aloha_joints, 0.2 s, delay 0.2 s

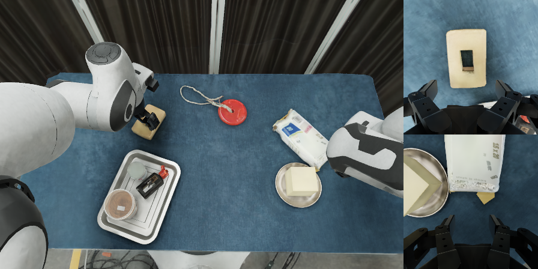R joints -5 9 -14 -145 5 153 -114, 435 -408 89, 0 1 -100, 70 -71 0, 50. L joints -4 22 -1 -126 0 147 -23, 554 199 79, 0 0 -100, -46 -89 0, 85. Camera 208 -16 859, 37 3 -93, 4 -100 -1
[-0.076, 0.377, -0.011, -2.196, 0.004, 2.571, -0.402, 1.00, -0.086, 0.152, -0.251, -2.524, 0.095, 2.670, -1.988, 0.59]

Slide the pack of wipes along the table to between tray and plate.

[-0.076, 0.377, -0.010, -2.196, 0.004, 2.571, -0.402, 1.00, -0.103, 0.321, -0.212, -2.481, 0.195, 2.784, -2.070, 0.59]
